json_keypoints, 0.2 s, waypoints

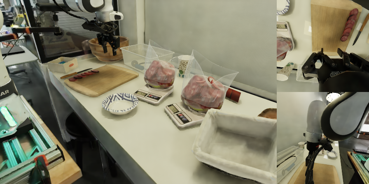R 534 145 155, 9 8 -99, -20 98 6, 65. Camera 1 -667 416, 59 66 -47, 73 -68 -3
{"arm": {"points": [523.0, 134.7, 274.4, 541.9, 103.0, 152.6, 525.3, 186.1, 157.9]}}

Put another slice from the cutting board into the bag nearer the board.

{"arm": {"points": [481.7, 239.4, 196.8, 498.7, 207.9, 74.7, 488.2, 291.7, 81.0]}}
